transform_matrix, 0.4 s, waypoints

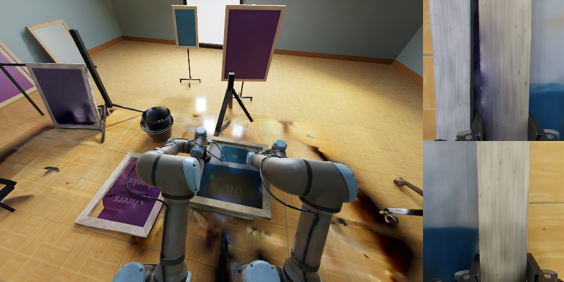R 585 -450 150, 0 0 -100, -22 -98 0, 46. L 684 4 156, -1 -1 -100, -22 -98 1, 46. Camera -59 -42 1145, 70 -2 -71, -1 -100 2
right matrix: 0.975 -0.221 -0.002 0.585 -0.221 -0.975 0.004 -0.450 -0.003 -0.004 -1.000 0.150; gripper: 0.046
left matrix: 0.976 -0.216 -0.008 0.684 -0.216 -0.976 -0.007 0.004 -0.007 0.009 -1.000 0.156; gripper: 0.046

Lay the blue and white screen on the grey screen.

right matrix: 0.973 -0.229 -0.002 0.595 -0.229 -0.973 0.005 -0.422 -0.003 -0.004 -1.000 0.151; gripper: 0.006
left matrix: 0.975 -0.221 -0.002 0.698 -0.221 -0.975 -0.006 0.032 -0.001 0.007 -1.000 0.156; gripper: 0.006
